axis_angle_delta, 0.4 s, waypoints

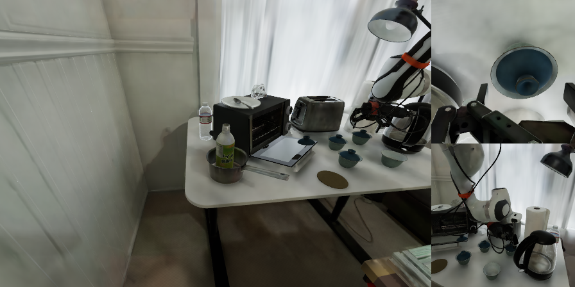R 583 -182 77, 16 -18 -97, 71 71 -1, 83. Camera -75 690 433, 86 -16 -48, -17 -98 1

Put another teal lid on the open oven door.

position: 0.0 0.2 -0.1; rotation: 0.90 -0.29 0.33 0.4; gripper: 8.4
